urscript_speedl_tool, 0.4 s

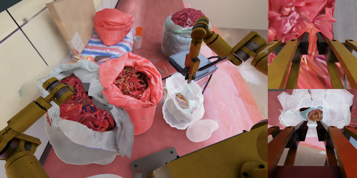R 387 677 588, 23 97 8, -30 -1 95, 22. L -437 727 499, -24 86 45, 88 0 47, 16. Camera 1329, 0 80 60, 100 0 0

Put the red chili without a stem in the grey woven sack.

speedl(in_tool([0.000, 0.000, 0.000, 0.00, 0.00, 0.00]), a=5) # right
rq_move(193) # right
speedl(in_tool([-0.003, 0.002, 0.001, 0.01, -0.01, -0.01]), a=5) # left
rq_move(154) # left
